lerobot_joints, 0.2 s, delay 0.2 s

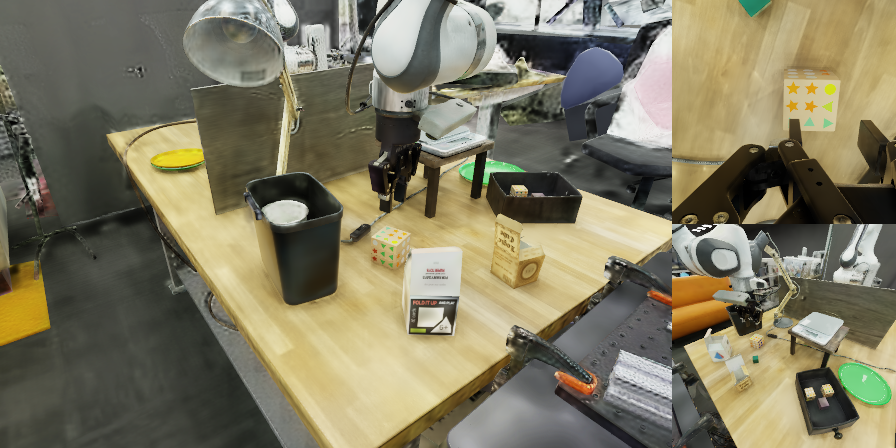R joints 15 19 -6 -135 7 154 -15, 508 79 133, 0 2 -100, -28 96 2, 45. Camera 18 564 476, 70 -51 -49, -60 -80 -2
{"j1.pos": 15.2, "j2.pos": 19.4, "j3.pos": -6.0, "j4.pos": -134.6, "j5.pos": 7.1, "j6.pos": 154.0, "j7.pos": -14.7, "grip.pos": 51}

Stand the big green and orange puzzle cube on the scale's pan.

{"j1.pos": 15.3, "j2.pos": 20.6, "j3.pos": -6.4, "j4.pos": -133.5, "j5.pos": 5.7, "j6.pos": 154.1, "j7.pos": -13.1, "grip.pos": 51}
